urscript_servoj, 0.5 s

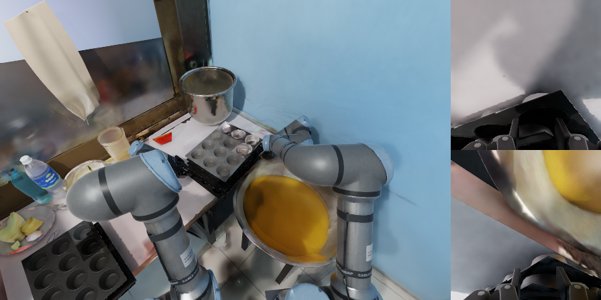R joints -94 -132 -84 -52 130 93, 711 -234 54, 7 63 -77, -99 12 0, 41. L joints -68 -119 -104 -57 51 -77, 631 153 58, 12 -63 -77, 98 20 -1, 40. Camera -61 -4 952, 68 -4 -73, -8 -100 -3
servoj([-1.6419, -2.3106, -1.4616, -0.9049, 2.2621, 1.6246]) # right
rq_move(137) # right
servoj([-1.1891, -2.0720, -1.8105, -0.9864, 0.8920, -1.3362]) # left
rq_move(138) # left

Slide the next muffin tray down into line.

servoj([-1.6192, -2.2744, -1.5822, -0.7428, 2.2673, 1.7419]) # right
rq_move(138) # right
servoj([-1.1760, -2.1315, -1.7155, -1.0980, 0.9006, -1.2174]) # left
